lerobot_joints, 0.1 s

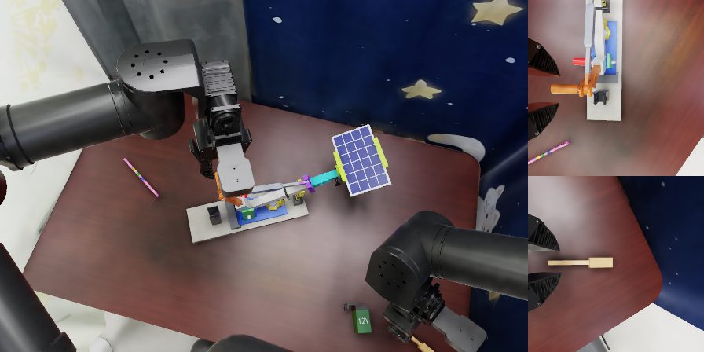R joints -129 -29 143 -125 50 -65 24, 238 -271 65, -16 -34 -93, -89 45 0, 22. L joints -126 44 -117 -103 21 -9 -88, 412 171 231, -10 8 -99, -48 87 12, 28. Camera 148 14 969, 35 9 -93, 26 -97 0
{"right_j1.pos": -128.9, "right_j2.pos": -28.9, "right_j3.pos": 142.9, "right_j4.pos": -124.7, "right_j5.pos": 49.9, "right_j6.pos": -64.6, "right_j7.pos": 23.9, "right_grip.pos": 24, "left_j1.pos": -125.8, "left_j2.pos": 44.3, "left_j3.pos": -117.1, "left_j4.pos": -103.3, "left_j5.pos": 21.4, "left_j6.pos": -8.9, "left_j7.pos": -88.2, "left_grip.pos": 30}

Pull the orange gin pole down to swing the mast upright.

{"right_j1.pos": -127.7, "right_j2.pos": -29.1, "right_j3.pos": 143.6, "right_j4.pos": -124.8, "right_j5.pos": 50.8, "right_j6.pos": -63.9, "right_j7.pos": 24.4, "right_grip.pos": 25, "left_j1.pos": -125.5, "left_j2.pos": 44.5, "left_j3.pos": -117.9, "left_j4.pos": -104.0, "left_j5.pos": 20.6, "left_j6.pos": -8.7, "left_j7.pos": -86.9, "left_grip.pos": 30}
